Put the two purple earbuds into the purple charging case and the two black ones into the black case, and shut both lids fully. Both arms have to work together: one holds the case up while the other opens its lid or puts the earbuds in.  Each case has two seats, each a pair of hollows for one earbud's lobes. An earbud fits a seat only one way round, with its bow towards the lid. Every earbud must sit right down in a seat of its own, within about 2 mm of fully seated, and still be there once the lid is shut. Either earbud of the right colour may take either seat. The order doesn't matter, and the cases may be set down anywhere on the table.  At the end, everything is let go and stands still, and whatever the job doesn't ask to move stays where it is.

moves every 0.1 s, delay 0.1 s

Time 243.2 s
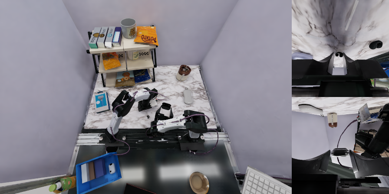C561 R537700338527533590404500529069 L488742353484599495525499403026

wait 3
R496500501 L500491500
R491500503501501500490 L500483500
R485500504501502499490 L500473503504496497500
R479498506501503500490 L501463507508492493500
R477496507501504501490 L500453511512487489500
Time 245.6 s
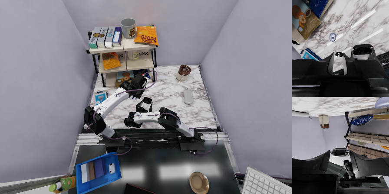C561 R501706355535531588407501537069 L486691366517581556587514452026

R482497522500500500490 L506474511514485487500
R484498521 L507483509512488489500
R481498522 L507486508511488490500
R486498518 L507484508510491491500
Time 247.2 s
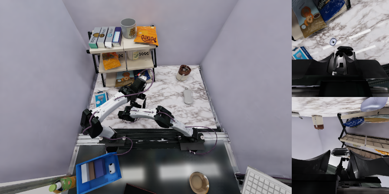C561 R491707364534532588406504535069 L487694369516573567594509468026

R499496508501501503490 L504486507506498496500
R499496507501501503490 L504487506505498496500
R499497505501501503490 L503489504504499497500
R499498502 L503491502503499498500
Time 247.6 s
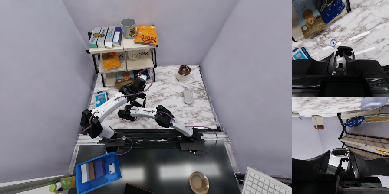C561 R491706366535533588407501536069 L487692370516570570595508470026

L502493501
L502495501
L501496501
L501497501
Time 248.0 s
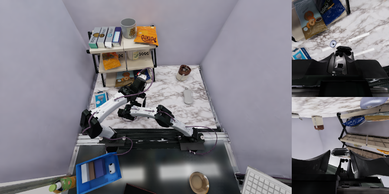C561 R491706366535533588407501537069 L488691370516569571595508470026

L501497501
hold
hold
hold
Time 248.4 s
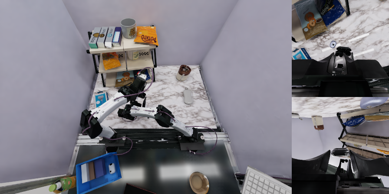C561 R491706366535533588407501537069 L488690371517568571595508470026

L499502499
L499502499
hold
hold
L499502499
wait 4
L500505501
L501509503
L502513505499501500500
L503516507
L503521508
L504525506498502501500
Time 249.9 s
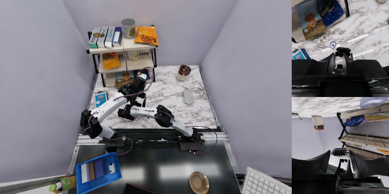C561 R491706366535533588407501536069 L489690371517567572595507470026

L503525505497502502500
L502523503497502501500
L501521501498502501500
L500521499
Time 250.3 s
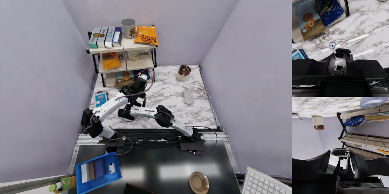C561 R491706366535533588407501536069 L489693372517567572595507470026

L499521498498502501500
L500517498
L500514498
L501511499
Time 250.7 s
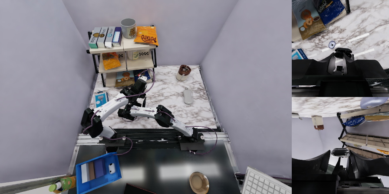C561 R491706366535533588407501536069 L489697371517568571595508470026

L500509500
L500507500
L500507499
L500508499
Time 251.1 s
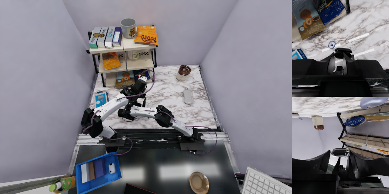C561 R491706366535533588407501536069 L489697371517568571595508470026

L500507499
L501504499
L500502499
L499502499
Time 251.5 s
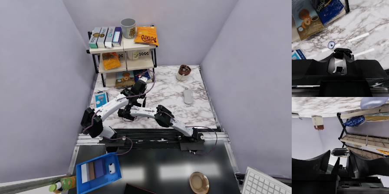C561 R491706366535533588407501536069 L489698371518568571595507469026

L498502499
L498502499
L498501499
L498501499
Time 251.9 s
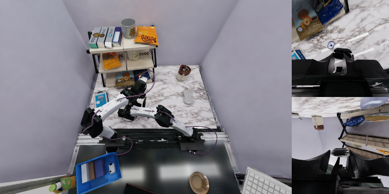C561 R491706366535533588407501536069 L489698371519568571595507468026

L498501499
L498501499
L498501499
L498501499
L498501499
L498501499
L499501499
L499501499
L499501499
L499501499
L499501499
hold
L498500499
L497500500
L497500501
L497500501
L497501501
L497501500
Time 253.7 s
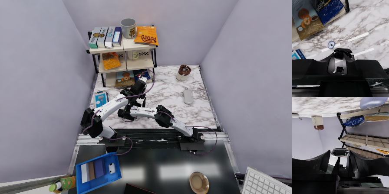C561 R491706366534533588407501536069 L489698371519569570595507468026

L498501500
L498501500
L498501500
L498501500
L498501500
L498502500
L498502501
L498502501
L499501501
L499502501
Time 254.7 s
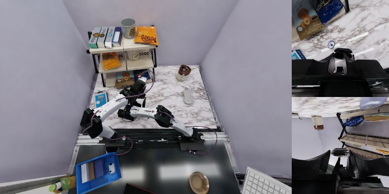C561 R491706366534533588407501536069 L489698371519568570595507468026

L499501501
L499501501
L499501501
L499501501
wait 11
L499501501500499500514
hold
hold
L501501499499500500492
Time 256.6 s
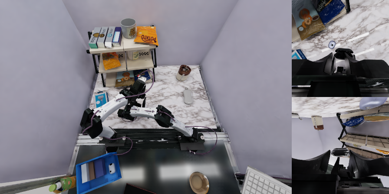C561 R491706366534533588407501536069 L487699372517569571595507469040

L504500498500501500492
L504500499500501500492
L503500499
L503500499
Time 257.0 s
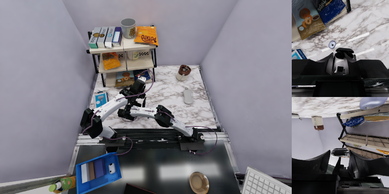C561 R491706366535533588407501536069 L487699372518569571595507469032

L503500499
L504493502
L506486506
L504478505
L503471502
L501465497502500497500
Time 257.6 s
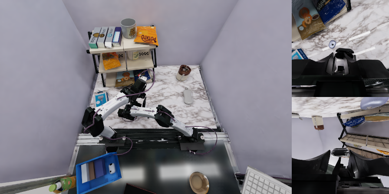C561 R491706366535532588407502536069 L488698372516571568595509469031

R499501499 L499461493503500497500
R507505498498503504490 L499462493502500496500
R515509497496507507490 L501461493501501495500
R527514496493512510490 L504461496500502494500
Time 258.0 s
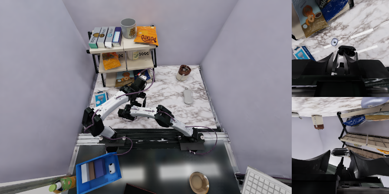C561 R492706366535532588407499538069 L485694370511574566594513470031

R538520495490516513490 L506462498499503494500
R548523495487519515490 L506468499497503494500
R552522494487521518490 L508475499495504495500
R538514494490517517490 L508483499495504495500
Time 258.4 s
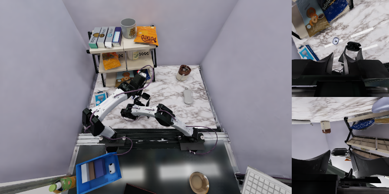C561 R503711366545541579414496551069 L485687370511576564594513469031

R535515492490517519490 L508484499495504495500
R534521490490517519490 L508482499494505495500
R529523490490514516490 L510480501496504494500
R531524491490516517490 L510479502496505494500
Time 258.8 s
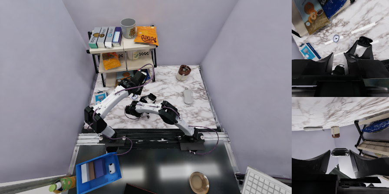C561 R515714364551551569423490563069 L484686370509581558594513468031

R532525491491518519490 L509482500496505494500
R526522491492515516490 L509483500497505494500
R528523490491516517490 L508484500497504493500
R529525489491518519490 L508485500497505494500
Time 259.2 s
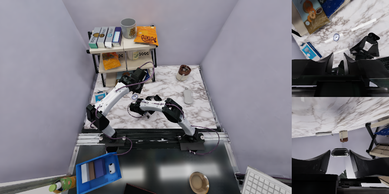C561 R524717364554560559435485574069 L483685369508584553593513465031

R534529486489521520490 L508486500497505494500
R535529485489523521490 L508487499497506494500
R531528485489524521490 L508490497498506494500
R527528483488524520490 L509492496498506494500
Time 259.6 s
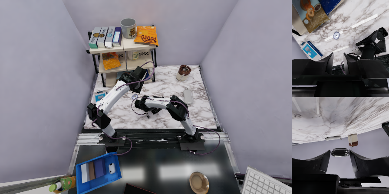C561 R537723362555571543453483587069 L482686369507587548592513462031

R522527482488525519490 L510494496499506494500
R520526481488525518490 L511496495499506494500
R517523480487526517490 L513499494499506494500
R514520479487526516490 L514503491499506495500
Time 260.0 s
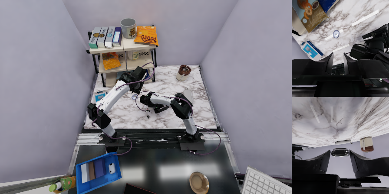C561 R545728359554581524477486596069 L482686368508588547591513460031

R510516479487526515490 L516506489498506495500
R509512478486527514490 L518505489499507495500
R507508476485527513490 L521503490500507495500
R504505476485527512490 L522503490500507495500
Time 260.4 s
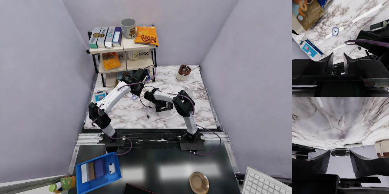C561 R551731356549587505503493600069 L482691365506591542589515456031

R502503476485527512490 L522503491500507495500
R501503474485527512490 L522504492500507495500
R501502473484528511490 L521505493500507495500
R500501473484528511490 L521506494500506496500
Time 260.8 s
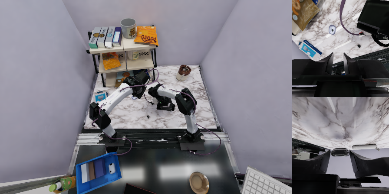C561 R554731353541590486528503596069 L485694361506592539586516451031

R498498474484528511490 L521507494499507496500
R497498474485528511490 L521507494499507496500
R496496474485528511490 L520507493499507496500
R495495474485528512490 L520507493499506496500
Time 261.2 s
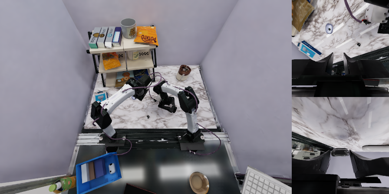C561 R557730349530590469551513585069 L487697359505593536583517447031

R495493474485528512490 L520507493498507496500
R494491474485528512490 L520507493498507496500
R494490473485528512490 L519508493498507496500
R493489473485528512490 L520507492498507496500
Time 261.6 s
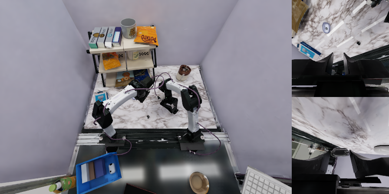C561 R559729346514588456569523568069 L489701356503594533580518443031

R491491477488521511490 L519504494498506495500
R490490478488520510490 L518503495498505495500
R489490480489519510490 L517503495498505495500
R490490480489519510490 L517503494498505495500
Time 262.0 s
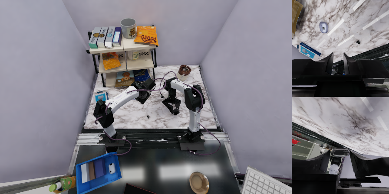C561 R560727342502586448579531553069 L490703355502595531577519439031

R492490481489520511490 L518503493498506495500
R491489482489520511490 L517504492497506495500
R490489482489520511490 L517505492497506495500
R488490485491516510490 L516503493497504494500
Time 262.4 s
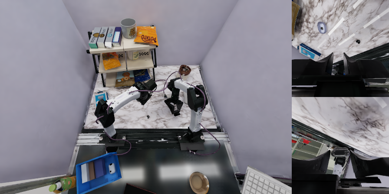C561 R561726340490582444585536538069 L491705354501595530575519436031

R487492487493511509490 L515501495498503494500
R486493490494507508490 L515499496499503493500
R486494490495505508490 L514498496499502493500
R487494490495505507490 L514497496499502493500
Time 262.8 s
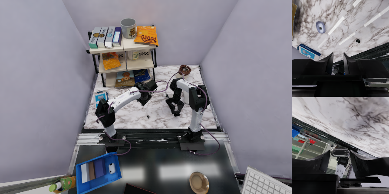C561 R561725339485581443587538532069 L491706353500596529574519436031

R488494491495504507490 L514497497499502492500
R489495492496504507490 L513497497499502493500
R491495494497503506490 L510497498500501494500
R493497496498502504490 L506496499500501496500
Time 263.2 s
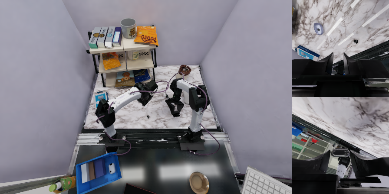C561 R559724337480578441586542528069 L494706353505596528574516434031

R495498499499501503490 L502496500
R498500500 L500496500
L499496500
L498496501
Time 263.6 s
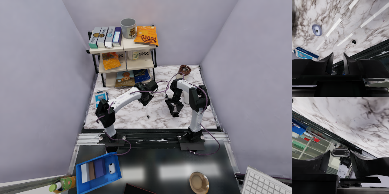C561 R558723336477577441586545526069 L495706352507596527573514434031

L498496501
L498497501
L498498501
hold
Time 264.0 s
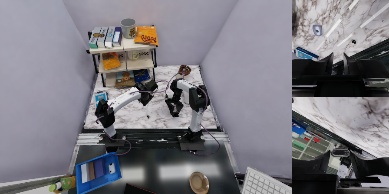C561 R558723336477577441586545526069 L495705352508596528574514434031

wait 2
R502498498497506501490 L501504498499501502500
R503495495495514503490 L503507495498503503500
R504492492492521504490 L504510493497505504500
R503489492491525505490 L505513491496506504500
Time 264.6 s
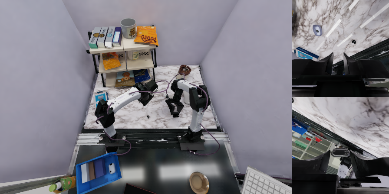C561 R560723335472574439586547518069 L495705352508596528573514433031

R500487494491527506490 L505517490495506505500
R497487494490527506490 L505520490494506506500
R496487494489528506490 L505522490493506507500
R496487495489528506490 L505523490492507507500
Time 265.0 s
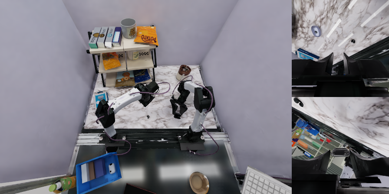C561 R562721332453567442585552493069 L497707350507596526569514429031

R496486496489528506490 L505522489492507507500
R496486497489528506490 L504520489493507507500
R496486499489528506490 L504519488493507507500
R496486499489528506490 L504519488493507507500
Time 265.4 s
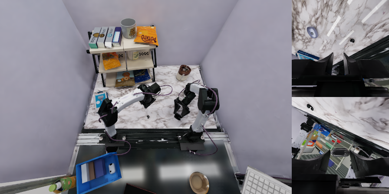C561 R562718330436559450577555467069 L499711349505597522564514425031

R497486501489528507490 L504519489493507507500
R497486502489528507490 L504519489493507507500
R499487505489528507490 L504519489492507507500
R499488506488527507490 L504518489492507507500
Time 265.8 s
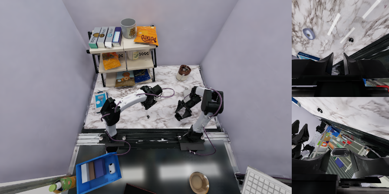C561 R563714328422551463562554444069 L500714346502598518559513421031

R501489509488527507490 L504517490492507507500
R502489510487527507490 L505515490493507506500
R504489512487528508490 L507513491494507505500
R506489513487528508490 L508512491494507505500
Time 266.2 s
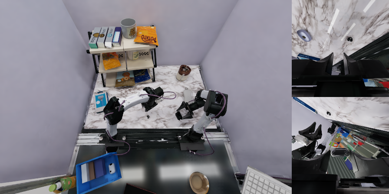C561 R564712329412542479543551425069 L500718344499599513554512417031

R507489514487528508490 L508512491494507505500
R507489515487527508490 L507513492493507506500
R508488515486527509490 L506513491493507506500
R509488516486527509490 L506513491493507506500
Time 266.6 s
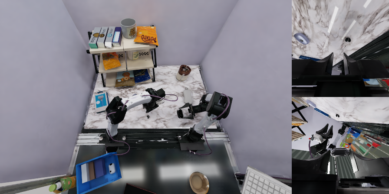C561 R567710331406535498519544412069 L502721343496599510549510413031

R510488516486527509490 L506513491493507506500
R511487515486527510490 L507513491493507505500
R512487515486527510490 L506513491493507506500
R513487515485527511490 L505513490493507506500
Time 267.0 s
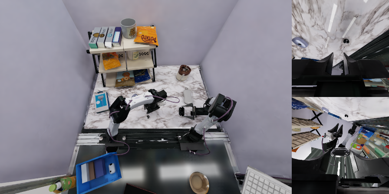C561 R570708334406529518493535407069 L504724342494600506544508410031

R514486515485527511490 L505512490493507506500
R514486515485526512490 L505513489493507506500
R515486514485526512490 L505512490493507506500
R514487513486525512490 L504512490493507506500
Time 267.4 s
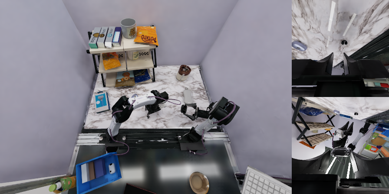C561 R574705337411526537468524408069 L506727340491600503538506408031

R512489511488520511490 L503510492494505505500
R511490511490518510490 L502508492494505505500
R511492511490516510490 L502508492494504505500
R511492510490518510490 L502508492494504505500
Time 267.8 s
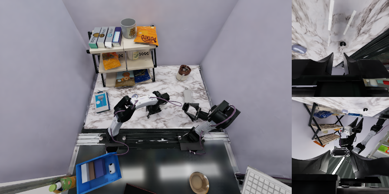C561 R576702338417524550452514413069 L507729339490599501534504406031

R510494509492514509490 L501508492495504505500
R510495509492515508490 L500508491494504505500
R511495510492515508490 L501508491494504505500
R510497508494513507490 L501507492495503505500
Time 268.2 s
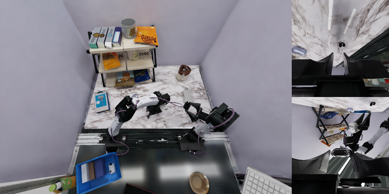C561 R578700339422523558442506419069 L507730339488599499531503405031

R509498508496509505490 L500506493495502505500
R508500507497506505490 L499505493496502505500
R507501506498505505490 L499504494496501504500
R506500506499504504490 L499504494496501504500
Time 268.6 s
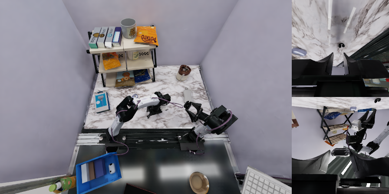C561 R578700340424524561438503422069 L508731338488599499530503405031

R506500506499504504490 L499504494496501504500
R505501505499504503490 L498504494497501504500
R504501503499503502490 L498503495498501502500
R502501502 L498500497
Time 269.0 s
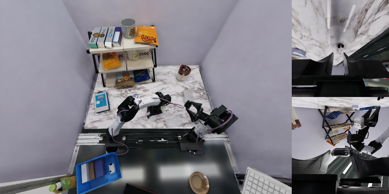C561 R580700341426522563435501424069 L508732337484599496529501404031

hold
hold
hold
hold
